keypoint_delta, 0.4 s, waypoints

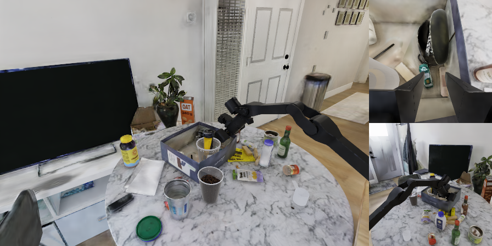R 186 496 826, -37 82 44, 74 -3 68, 33. Camera 604, -2 44 90, 100 5 0

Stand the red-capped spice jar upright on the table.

R510483498496500496504501501
